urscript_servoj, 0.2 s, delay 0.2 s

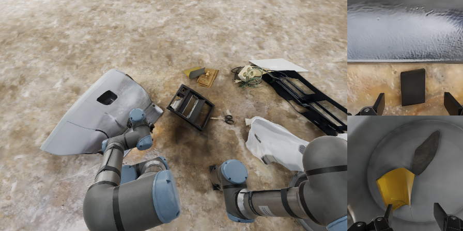R joints -181 -108 -102 -77 91 4, -136 -752 107, 3 28 -96, -100 10 0, 65. L joints -76 -70 -153 -47 90 -36, 265 190 44, 0 -1 -100, 77 -64 1, 88. Camera -118 36 1047, 47 -3 -88, -6 -100 0
servoj([-3.1605, -1.8847, -1.7736, -1.3381, 1.5950, 0.0714]) # right
rq_move(67) # right
servoj([-1.3248, -1.2223, -2.6782, -0.8146, 1.5680, -0.6334]) # left
rq_move(0) # left

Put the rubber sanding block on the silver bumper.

rq_move(68) # right
servoj([-1.3264, -1.3314, -2.7118, -0.6719, 1.5680, -0.6466]) # left
rq_move(70) # left
